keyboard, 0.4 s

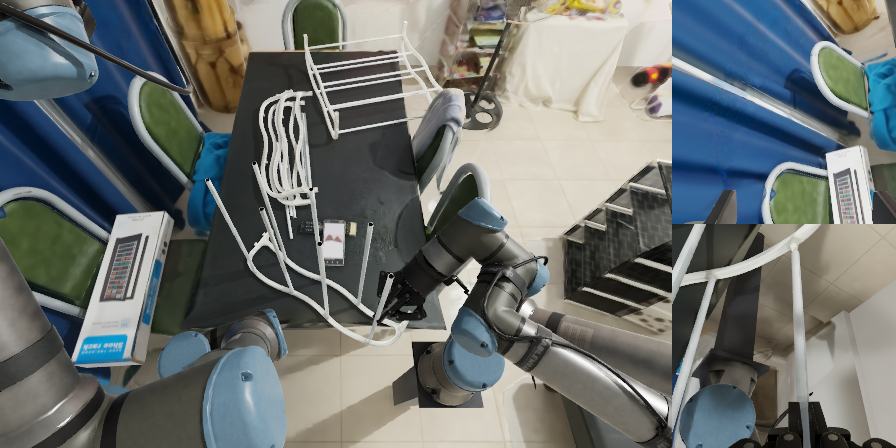R 95 731 205, -57 71 -41, 58 0 -81, 9. L -405 230 465, -53 65 54, 78 62 1, 88. Camera 972, 0 86 52, 100 0 0

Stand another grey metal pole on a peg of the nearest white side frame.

R> a2 f4 s1 x8
